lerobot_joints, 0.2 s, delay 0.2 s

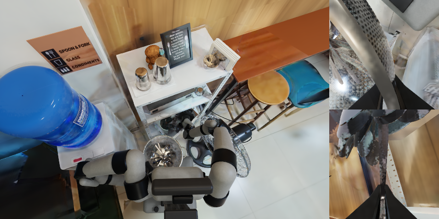R joints -57 9 -126 -69 -34 62 -21, 481 -130 -485, 83 -15 -54, 33 90 27, 5. L joints -22 67 -112 -114 -75 44 -15, 96 155 -544, 35 -20 -91, -53 76 -38, 11. Camera 36 56 680, 36 -2 -93, -3 -100 1
{"right_j1.pos": -56.7, "right_j2.pos": 9.4, "right_j3.pos": -126.3, "right_j4.pos": -68.8, "right_j5.pos": -34.4, "right_j6.pos": 61.7, "right_j7.pos": -20.5, "right_grip.pos": 6, "left_j1.pos": -21.7, "left_j2.pos": 67.4, "left_j3.pos": -112.2, "left_j4.pos": -114.4, "left_j5.pos": -75.4, "left_j6.pos": 44.1, "left_j7.pos": -15.3, "left_grip.pos": 13}

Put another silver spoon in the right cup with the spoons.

{"right_j1.pos": -58.7, "right_j2.pos": 6.0, "right_j3.pos": -126.5, "right_j4.pos": -56.7, "right_j5.pos": -41.9, "right_j6.pos": 36.0, "right_j7.pos": -22.6, "right_grip.pos": 0, "left_j1.pos": -21.7, "left_j2.pos": 67.4, "left_j3.pos": -112.2, "left_j4.pos": -114.4, "left_j5.pos": -75.4, "left_j6.pos": 44.1, "left_j7.pos": -15.3, "left_grip.pos": 0}
